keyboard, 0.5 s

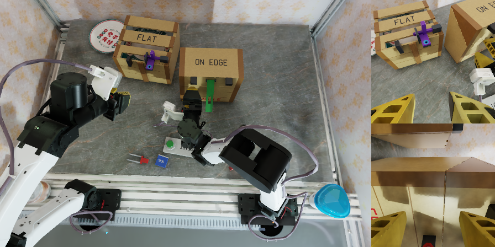R 17 726 352, 4 8 100, 3 -100 8, 59. L -198 596 298, 38 62 69, 88 0 -48, 37. Camera 844, -1 95 32, 100 1 0

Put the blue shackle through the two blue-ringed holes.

R> d11 r5 s47 k6 e9 j10 L> x1
